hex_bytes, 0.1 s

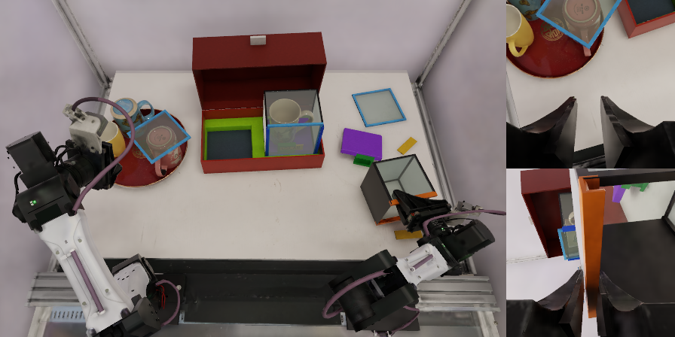R 371 838 385, -20 19 96, 5 98 -18, 13. L -324 675 390, 22 57 79, 96 1 -27, 26. Camera 981, -1 87 49, 100 1 0

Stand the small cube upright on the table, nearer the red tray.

7F778A8237E780E829FFF800800800800800800B30
